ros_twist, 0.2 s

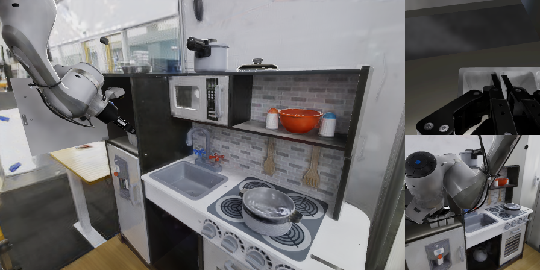R 658 248 133, 69 -18 -70, -25 -97 0, 8. Camera 193 -469 360, 76 59 -29, 61 -79 -1

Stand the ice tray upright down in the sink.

twist: {linear: {x: -0.015, y: 0.015, z: 0.026}, angular: {x: 0.00, y: 0.00, z: 0.00}}
gripper: {position: 0.000}
